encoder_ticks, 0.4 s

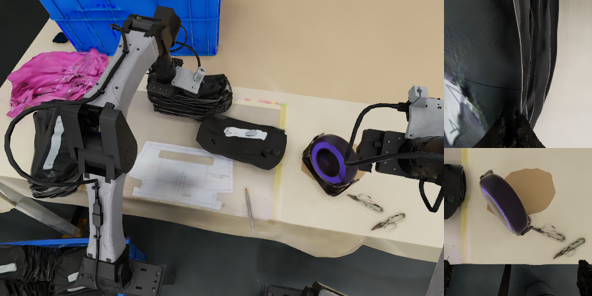R joints -14 78 99 -85 -5 -12, 275 -280 298, 44 -1 -90, -2 -100 0, 94. L joints -4 132 128 -76 0 91, 486 200 117, 17 0 -99, -98 8 -17, 9. Camera 23 -20 752, 43 7 -90, 16 -99 0
1886,2936,3174,1078,1989,1909,94,2003,3547,3505,1182,2045,3078,9

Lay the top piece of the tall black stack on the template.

1886,2936,3174,1078,1989,1909,94,2000,3423,3507,1179,2044,3075,0
